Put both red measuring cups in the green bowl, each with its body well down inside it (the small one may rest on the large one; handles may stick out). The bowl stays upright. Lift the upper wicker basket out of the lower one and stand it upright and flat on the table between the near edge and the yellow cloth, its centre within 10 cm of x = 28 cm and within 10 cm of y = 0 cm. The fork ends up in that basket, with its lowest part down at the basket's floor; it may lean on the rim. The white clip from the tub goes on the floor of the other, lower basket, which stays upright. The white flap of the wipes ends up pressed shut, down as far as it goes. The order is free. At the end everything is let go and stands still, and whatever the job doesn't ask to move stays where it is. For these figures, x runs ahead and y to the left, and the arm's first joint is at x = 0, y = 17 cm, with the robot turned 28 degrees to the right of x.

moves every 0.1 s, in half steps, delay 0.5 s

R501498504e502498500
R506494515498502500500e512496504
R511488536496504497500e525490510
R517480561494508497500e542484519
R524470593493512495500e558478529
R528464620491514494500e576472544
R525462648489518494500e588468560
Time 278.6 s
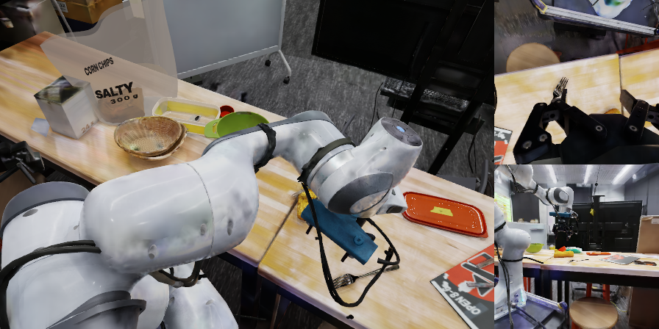C545 R542665350485599500425489565089e448583293

R517462675489520494500e595468578
R503464701489520494500e598470596
R485466724491520493500e596476612
R462470743491522493500e589482627
R433476757493522491500e579490640
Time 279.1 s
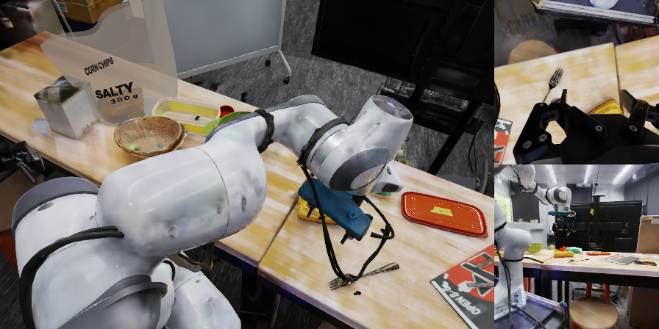C545 R544661364489599497429494570089e455580296

R404484764495522491500e565500652
R427492691497518495500e544504616
R405498692499518496500e533510623
R374502697500520498500e520518629
R324504719503520496500e508528643
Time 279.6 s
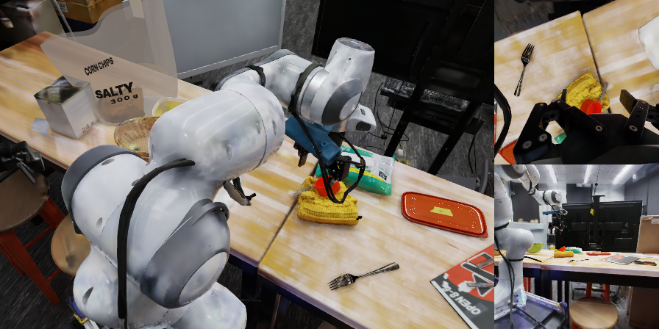C545 R537655403495600493437502578089e468577311

R358504668500514498500e504524614
R334514664500516500500e493532620
R311520657502518502500e478540624
R269526658502520502500e461550630
R321520620502514500500e466542602
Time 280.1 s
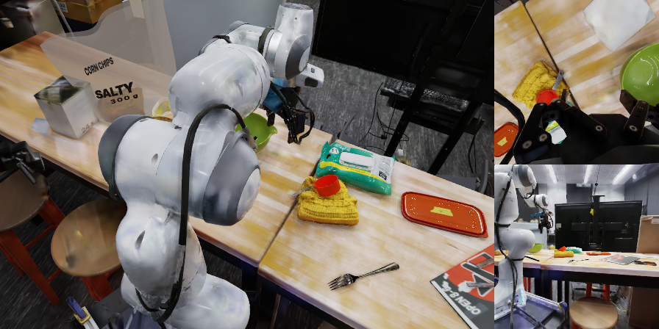C545 R514655440499600493446506584089e474578331

R309526608500514500500e456548600
R299530594502516502500e451554595
R272534585501518504500e439560594
R254538573501516506500e431564588
R264540556499516506500e429564580
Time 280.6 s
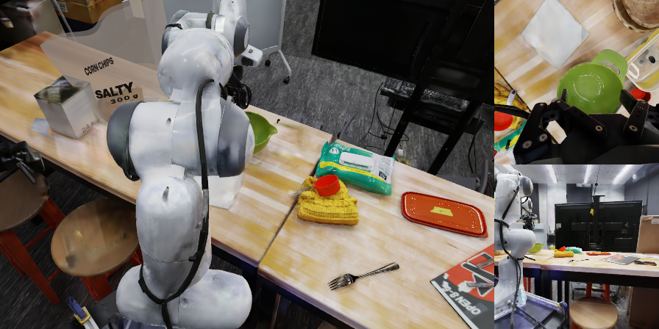C545 R475660467499600494452505588089e470583350

R293536540499514506500e435562569
R331530530499512506500e443556556
R375520523499512506500e457546544
R418508519499510506500e471534532
R457500517499508506500e484524522
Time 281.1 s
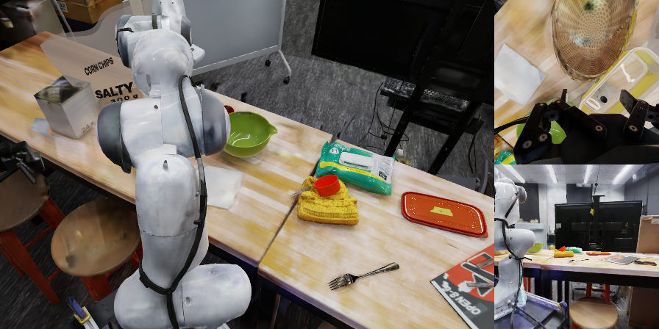C545 R433667478498600494459504591089e460591363

R479494515499506504500
R490492511
R493492507
R493494505
R493494505
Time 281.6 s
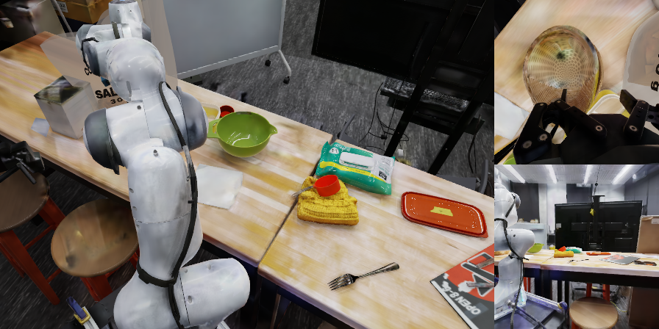C545 R409673480496600494463504593089e452597370

R495496503
hold
hold
hold
hold
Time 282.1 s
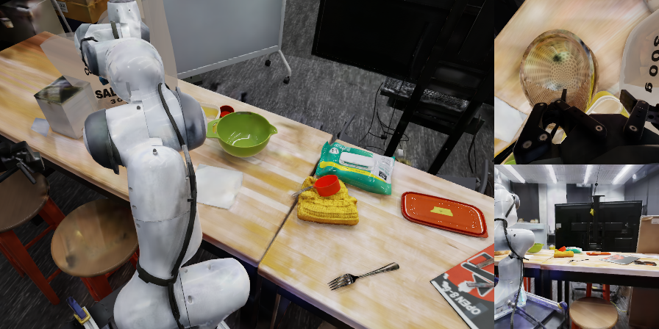C545 R409672481495600495464503593089e451598371

hold
hold
hold
hold
hold
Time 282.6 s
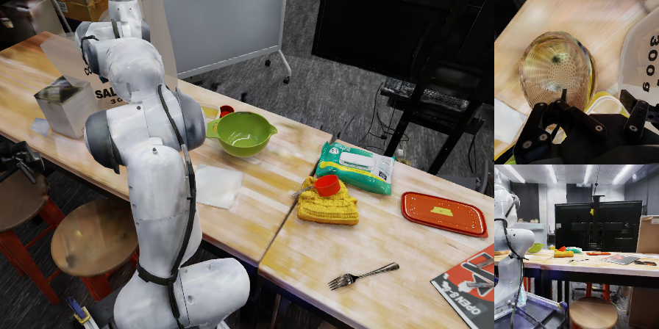C545 R408672482495600494465504594089e451599372

R498510498500498500460
R497518495500498500460
R495536493500498500460
R495546491500496500460
R495550493502496500462
R495546495504496503472
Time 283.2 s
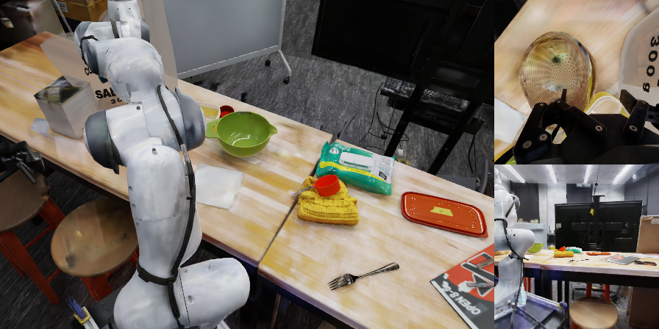C545 R408672482495600494465504594086e450599372

R496538497506498503482
R498532498506498503492
R498526498506498503500
R498524498
R496524497
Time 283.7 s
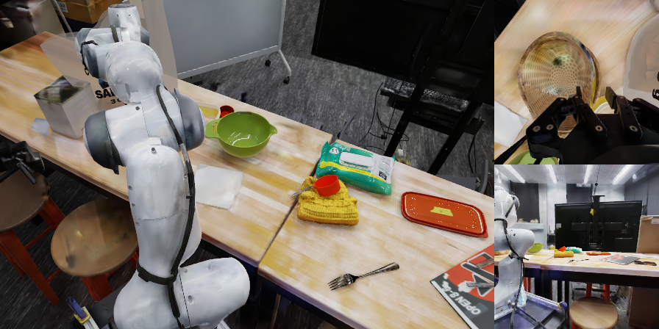C545 R407678480496600492465506593036e450600372

R496524497
R496518497
R496512499
R498508500
R498506502
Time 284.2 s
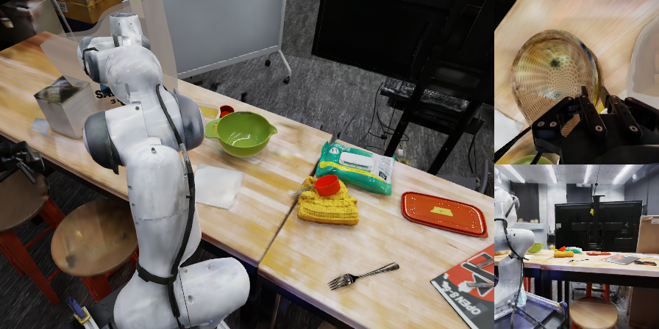C545 R407683480496600492465506593028e450600372

R498506500
R498506500
R498504498
R499500494
R499496494
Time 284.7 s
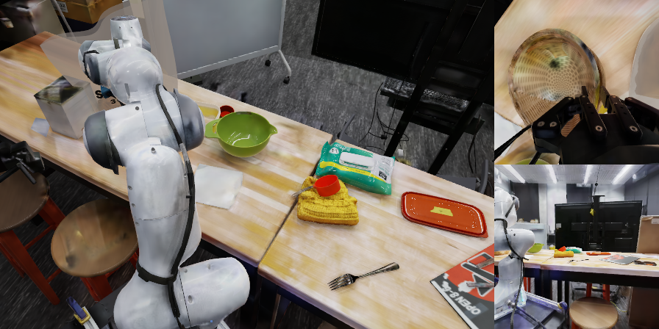C545 R407684480496600492465506593028e450600372

R499492494
R501494496
R500496498
hold
hold
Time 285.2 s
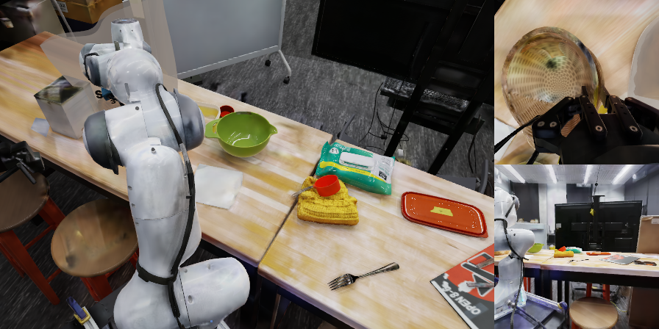C545 R407686481495600494464504593028e450600372

hold
hold
hold
hold
R500502502500500500472
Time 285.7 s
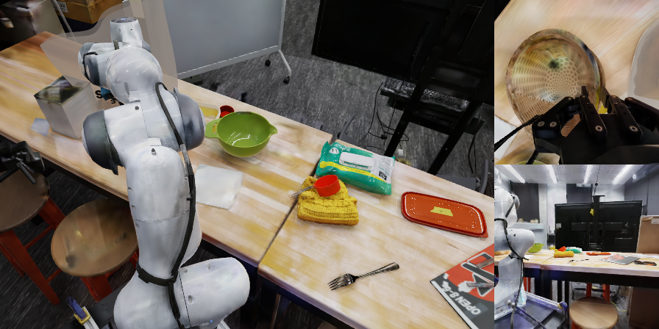C545 R407685479495600494464503593028e450599371

R500502502500500500472
R500502502500500500475
R502502502500500500485
R502502502498500500491
R500502502498500500491
R500492502498500500492
R500482502
R500448502
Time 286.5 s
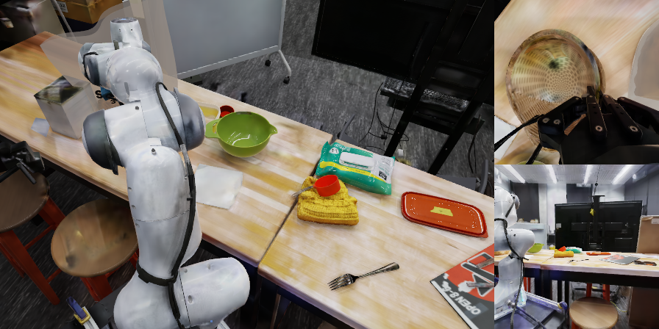C545 R407685479494600494464503593009e450599371

R500414500
R500388500
R500374498498500500494
R501370496
R501372494
R501408494
R501444496
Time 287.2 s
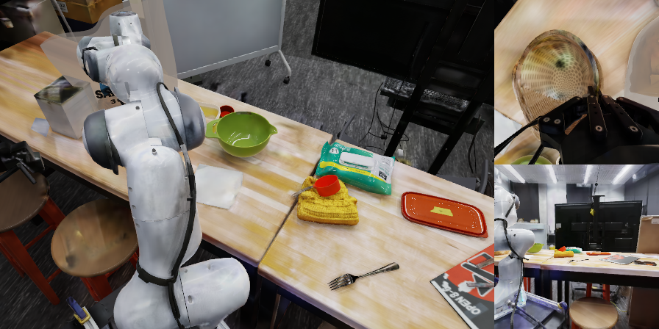C545 R407677480494600495464503593004e451598371

R499478496
R499494496
hold
R500496498
R500494500
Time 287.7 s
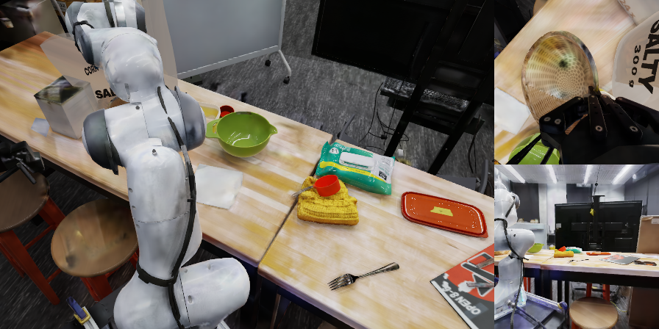C545 R407657480494600496463502593004e451598370

R500494500
R500496500
hold
hold
hold
